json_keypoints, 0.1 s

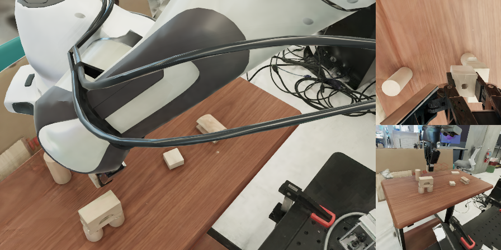R 570 129 109, -1 0 -100, -98 17 1, 29. Camera 199 333 749, 41 -45 -79, -74 -67 0
{"arm": {"points": [571.3, 128.7, 228.8, 594.3, 125.0, 108.6, 546.2, 133.5, 109.1]}}

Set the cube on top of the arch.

{"arm": {"points": [542.2, 158.6, 234.9, 552.4, 157.3, 114.9, 532.7, 160.7, 114.9]}}
